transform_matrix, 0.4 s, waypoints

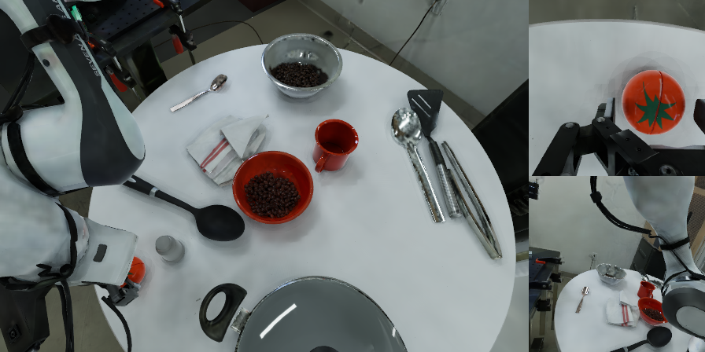R 572 -394 35, 0 -1 -100, -98 17 0, 70. Camera 812 -285 579, -30 34 -89, 75 67 0
matrix: -0.173 -0.985 -0.004 0.572 -0.985 0.173 -0.007 -0.394 0.008 0.003 -1.000 0.035; gripper: 0.070

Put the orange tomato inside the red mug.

matrix: -0.172 -0.985 -0.002 0.573 -0.985 0.172 -0.007 -0.394 0.007 0.001 -1.000 0.036; gripper: 0.030
